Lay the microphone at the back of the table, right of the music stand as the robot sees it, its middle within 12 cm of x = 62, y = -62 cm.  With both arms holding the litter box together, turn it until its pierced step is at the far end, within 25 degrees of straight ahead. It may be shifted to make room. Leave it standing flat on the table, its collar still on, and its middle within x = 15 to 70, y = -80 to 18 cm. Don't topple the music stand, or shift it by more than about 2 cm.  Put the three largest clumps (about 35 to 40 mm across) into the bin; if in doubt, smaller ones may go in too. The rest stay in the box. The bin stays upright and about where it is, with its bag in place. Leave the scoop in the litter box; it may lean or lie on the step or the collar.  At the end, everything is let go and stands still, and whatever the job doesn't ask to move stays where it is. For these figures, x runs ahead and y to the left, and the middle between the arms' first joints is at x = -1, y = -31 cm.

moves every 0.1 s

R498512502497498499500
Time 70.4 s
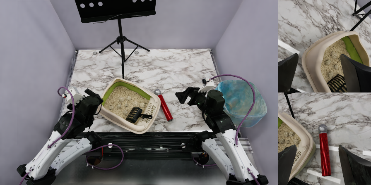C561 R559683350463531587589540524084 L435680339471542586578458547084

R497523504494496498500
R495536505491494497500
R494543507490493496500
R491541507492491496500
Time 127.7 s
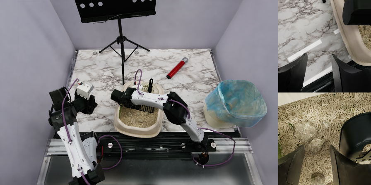C561 R491732355520583552594498467051 L439682336538558572588500453047

R499497501
R499497501
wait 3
R500502501
R500505502
R500507503
R501510503
R501512503
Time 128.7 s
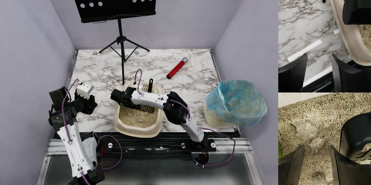C561 R491732356520583552594498467051 L439682336538558572588500453047

R501514503
R501515501
R502514500499499499494
R503513500499499499494
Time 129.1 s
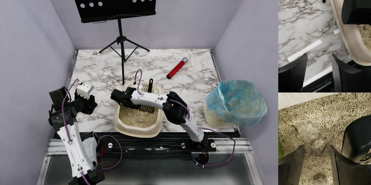C561 R490733356519583552594499466048 L439682336538558572588500453047

R503511500499499499487
R503510500499499499487
R503509500499499499487
R503508500500499499487
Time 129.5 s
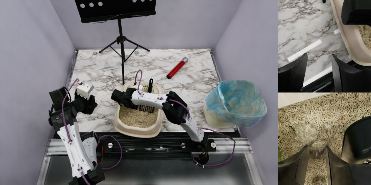C561 R491734356519583552594499466031 L439682336538558572588500453047

R502505500500499499487
R502503500500499498487
R502504499500499498487
R502504499500499499494
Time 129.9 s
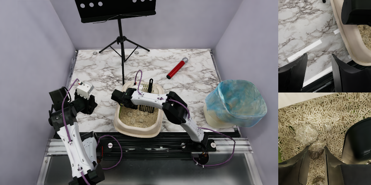C561 R490735356519583552594499467026 L439682336538558572588500453047

R502503499500499499494
R502503499500500499494
R502503499499500499504
R502503499
R502503499
R502503499
R502503499
R502503499
R502503499
R501489495
R500474491
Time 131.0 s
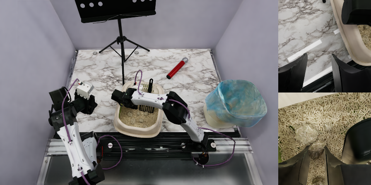C561 R491735356519583552594499467026 L439682336538558572588500453047

R503452486
R505430483
R517419484501499501500
R517431484
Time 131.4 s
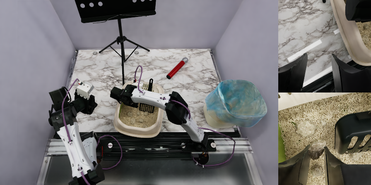C561 R493724355521583551595496468026 L439682336538558572588500453047

R529427485502499502500
R538428488503498502500
R549429488502498500500
R541444490502498500500
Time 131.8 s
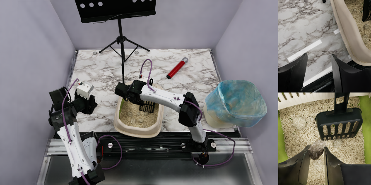C561 R501707351518583552595498469026 L439682336538558572588500453047

R542447494502498500500
R545453495502497499500
R550458494501497498500
R551456494502497499500
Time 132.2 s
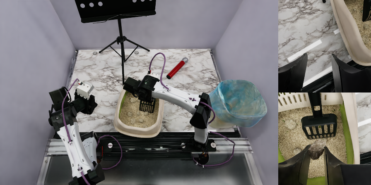C561 R513697350518583553595498470026 L439682336538558572588500453047

R549457494502497500500
R548461494502496500500
R548467493502496499500
R549471493501496499500
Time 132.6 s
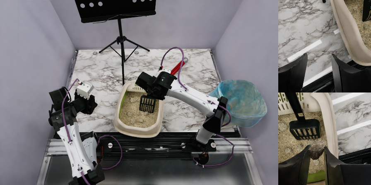C561 R526688350517582554596499472026 L439682336538558572588500453047

R549472492501496500500
R548473492501496500500
R548474492501496500500
R547474491501495500500
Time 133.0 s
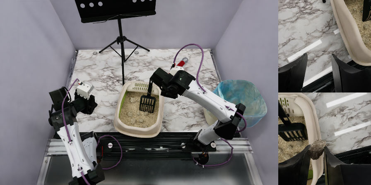C561 R540682349517582555596499473026 L439682336538558572588500453047

R547476491501495500500
R546476491501495500500
R545477491500495500500
R544477491500494499500
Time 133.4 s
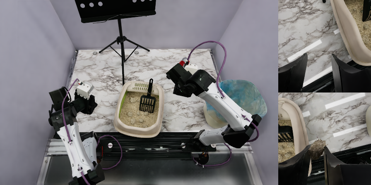C561 R554676348516581557596500474026 L439682336538558572588500453047

R544479490500494499500
R544480489500493499500
R543480489500493500500
R542479490500492500500
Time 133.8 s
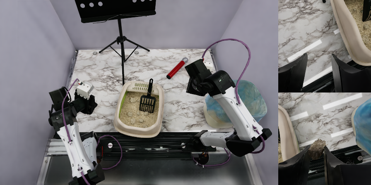C561 R569671347516581556596499474026 L439682336538558572588500453047

R540479490500492500500
R538478491501491500500
R537476492502491501500
R536473492504492502500
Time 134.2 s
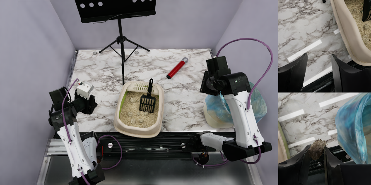C561 R584668345517583553596498473025 L439682336538558572588500453047

R536474492505495502500
R535476492505497501500
R534479493505501501500
R534481494505504501500
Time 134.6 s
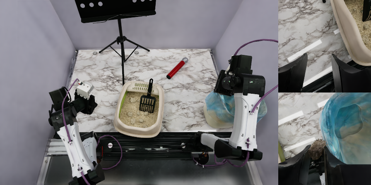C561 R599665342520583552594499466025 L439682336538558572588500453047

R535485495504509501500
R537489496504513501500
R537491497504516500500
R535490498505517500500
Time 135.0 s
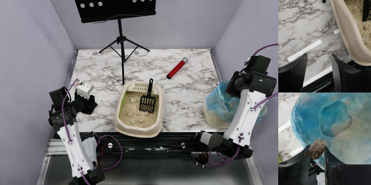C561 R612665339528584546586499449025 L439682336538558572588500453047

R525488501506513499500
R522487504506511498500
R520485505507510497500
R521483506508511497500
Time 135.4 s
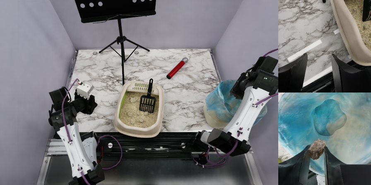C561 R619667338532586540580498440025 L439682336538558572588500453047

R520483506508511497500
R517483506508510496500
R514483506508508496500
R514483505508508496500
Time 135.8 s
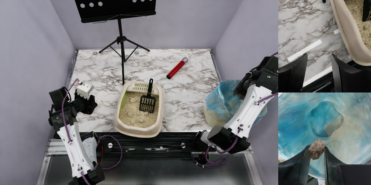C561 R623667337535586537575499434025 L439682336538558572588500453047

R514483505508508496500
R514484506508508496500
R513484506508507495500
R510483507508506495500
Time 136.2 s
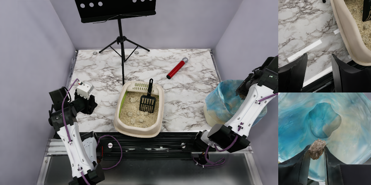C561 R625667337536586536572499430025 L439682336538558572588500453047

R507483507508505495500
R505483507507504496500
R505483507507503496500
R504483507507503496500
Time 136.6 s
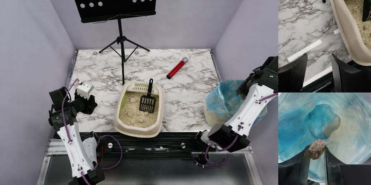C561 R626667337538586535570499429025 L439682336538558572588500453047

R504484506507502496500
R503485505507502496500
R502490504505501497500
R500494502503501498500
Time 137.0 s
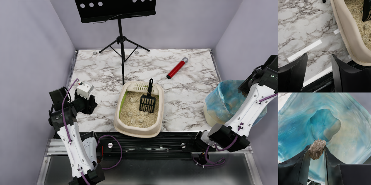C561 R627664339541583539569500427025 L439682336538558572588500453047

R499496500
R499497499
R499498499
hold
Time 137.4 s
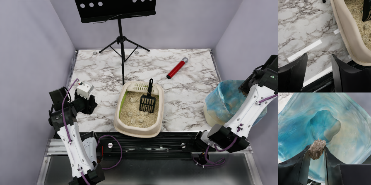C561 R627663339542582539568500427025 L439682336538558572588500453047

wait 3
R502513500498496502500
R505525500497493503500
R505538500496491504500
R504547499495490505500
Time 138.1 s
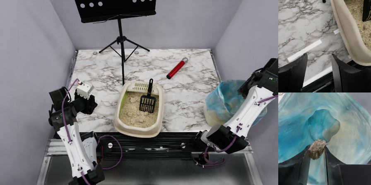C561 R629669338540584538570500428025 L439682336538558572588500453047

R501548501495491505500
R500546502496493505500
R499545501497495504500
R498545500497496504500
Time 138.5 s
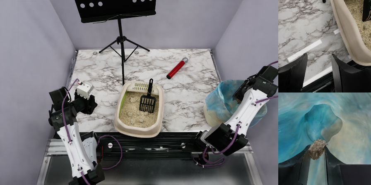C561 R628683337534587535573499431025 L439682336538558572588500453047

R497546499497497504500
R497545499497497505500
R497546499497497505500
R496547498496497505500
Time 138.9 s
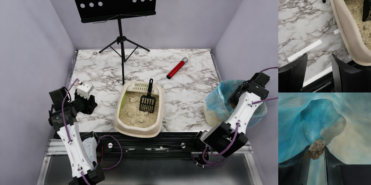C561 R628696336530590532573499432025 L439682336538558572588500453047

R495547496496498505500
R494547495496498505500
R493547494496498505500
R493546494496498505500
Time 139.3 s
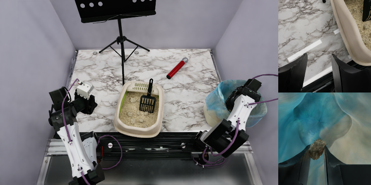C561 R626709335527592528573499432025 L439682336538558572588500453047

R494534495497498504500
R494531496497498504500
R494529496497498505500
R492532494496498506500
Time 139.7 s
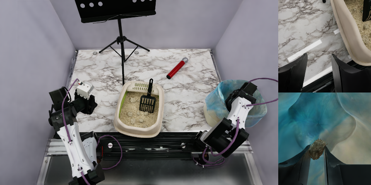C561 R626715334526593527573499432025 L439682336538558572588500453047

R490531493495497506500
R491527493496498506500
R491524493496498505500
R491522493496498505500
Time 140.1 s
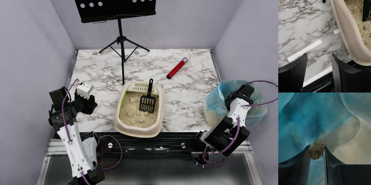C561 R626720334525593525573499432025 L439682336538558572588500453047

R491522493496498506500
R490522493496497506500
R490522492496497506500
R489521492496497506500
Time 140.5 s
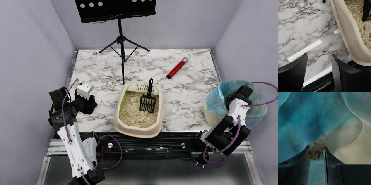C561 R625723333524594525573499432025 L439682336538558572588500453047

R490518492496498506500
R490515493496498505500
R490513493496498505528
R490513492496498505528
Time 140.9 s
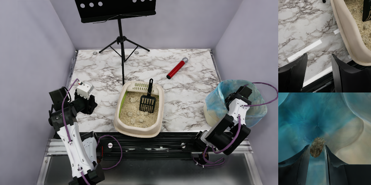C561 R626724334524594525573499432040 L439682336538558572588500453047

R490513492496498505523
R490513492496498506500
R490511493497498505500
R493507495498498504500
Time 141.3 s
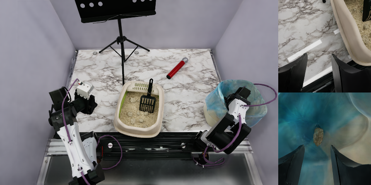C561 R624727332521595522574500432052 L439682336538558572588500453047

R495503497499498502500
R497500498
R498500498
R498500498
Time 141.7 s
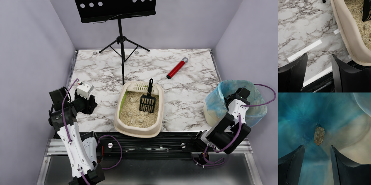C561 R623727332520595523575500433052 L439682336538558572588500453047

R499500498
hold
hold
hold
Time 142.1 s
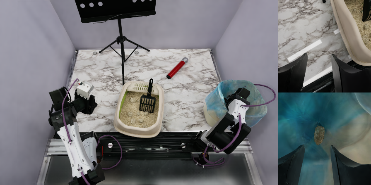C561 R623727332519596522575500434052 L439682336538558572588500453047

hold
hold
R503485503502501499500
R505470506503501497500
R510447510506500495500
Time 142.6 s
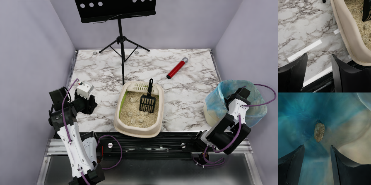C561 R623725331519596522575500434052 L439682336538558572588500453047

R515428516510501492500
R515418515510501491500
R511419510509501492500
R506421505507501494500
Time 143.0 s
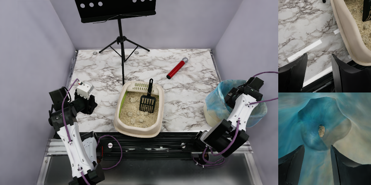C561 R628701337528590533575500434052 L439682336538558572588500453047

R504423502506501495500
R503423500506501495500
R503424500505501495500
R494431499505497496500
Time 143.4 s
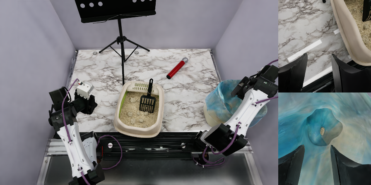C561 R630676339536584540575500434052 L439682336538558572588500453047

R485436499504493497500
R470454497503487498500
R460469497503483499500
R452487497501480500500
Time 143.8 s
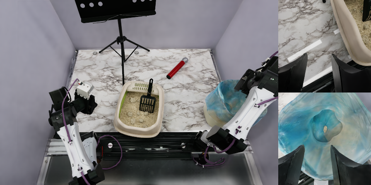C561 R622662339533582547582500442052 L439682336538558572588500453047

R450493495502479500500
R451494495503479499500
R452497496503480499500
R453502497501483500500
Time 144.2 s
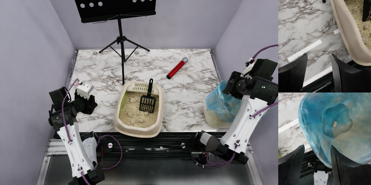C561 R606660337521580556593501463052 L439682336538558572588500453047

R455504499501485500500
R458507499500491501500
R461508498500496500500
R463509498499502501500
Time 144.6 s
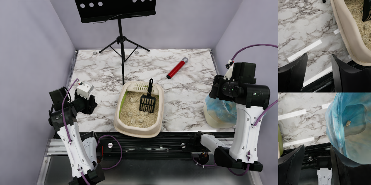C561 R590663335508581558599501484052 L439682336538558572588500453047

R464511499499506501500
R466512500499510501500
R467513500500513501500
R468513501500514501500
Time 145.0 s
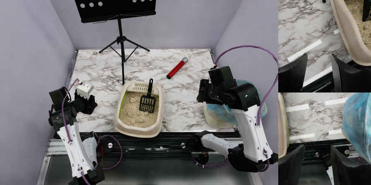C561 R576667332504583556599502490052 L439682336538558572588500453047

R467513502500515501500
R466514504499515501500
R464515504500514501500
R464515504500513501500
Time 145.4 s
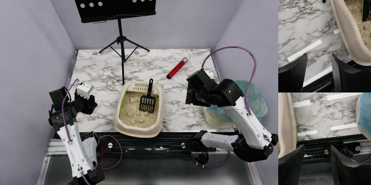C561 R563672331505586551599502486052 L439682336538558572588500453047

R463515503501512501500
R462514504501511501500
R461514503501510501500
R460514503501509501500
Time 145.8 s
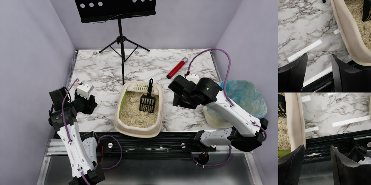C561 R550677330507588547599501483052 L439682336538558572588500453047

R458513504501508502500
R456511504502508503500
R454509505503507505500
R451508505504506506500
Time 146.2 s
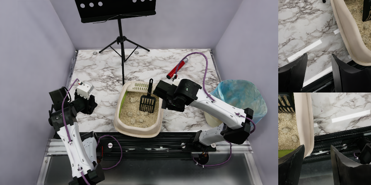C561 R539684329510590543598498481052 L439682336538558572588500453047

R450508505503506506500
R450510505502506506500
R449512505502506506500
R450515503501505506500
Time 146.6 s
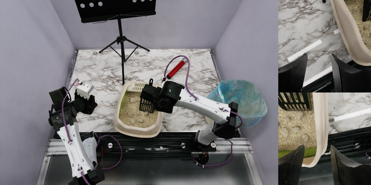C561 R526689329510591541598498479052 L439682336538558572588500453047

R450517501500504506500
R451519500499504505500
R451521500499504505500
R453523500499504505500
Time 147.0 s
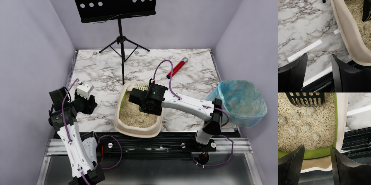C561 R514696328510592538598498478052 L439682336538558572588500453047

R454525499499504504500
R455526499499503504500
R455527499498503504500
R456529499498503504500
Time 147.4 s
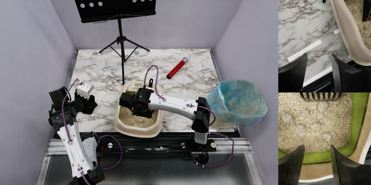C561 R503706327511593534597496478052 L439682336538558572588500453047

R458529499498503503500
R467519500500503503500
R473519499500503503500
R478518499501503504500
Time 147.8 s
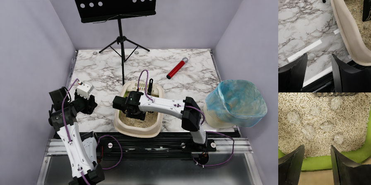C561 R495714327512594531597495477052 L439682336538558572588500453047

R479518500501503504500
R482517501501502503500
R486518500
R490517500
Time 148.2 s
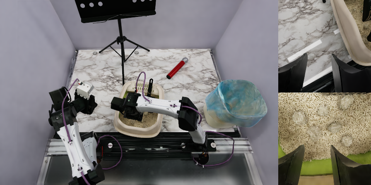C561 R492718327509595531597498477052 L439682336538558572588500453047

R493516499
R495517499
R495517499
R495517499
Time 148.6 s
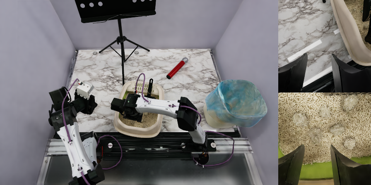C561 R491721327509595531597499477052 L439682336538558572588500453047

R495517499
R496515499
R496512499
R497509499
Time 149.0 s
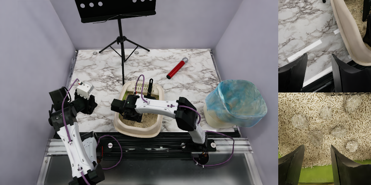C561 R490724327509595531597499477052 L439682336538558572588500453047

R497507498
R498507498
R499506499
R499504500
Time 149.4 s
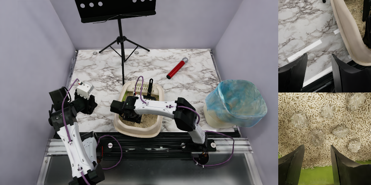C561 R490725326509595531597499476052 L439682336538558572588500453047

R500502502
R501500503
R501499502
R501499502
